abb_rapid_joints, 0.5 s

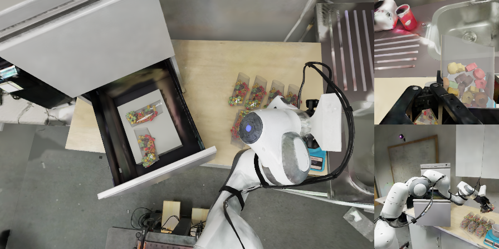R joints -36 27 -3 -91 -64 147 -73, 607 -559 297, 19 -78 -60, -96 0 -29, 60. Camera 438 -208 952, 24 12 -96, 3 -99 -11
MoveAbsJ [-35.8,27.1,-2.5,-90.5,-63.9,147.0,-72.8], vmax, fine, tool0;
g_MoveTo 59.9;

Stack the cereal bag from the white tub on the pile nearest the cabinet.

MoveAbsJ [-35.6,17.0,1.8,-99.6,-44.8,138.6,-65.0], vmax, fine, tool0;
g_MoveTo 59.6;
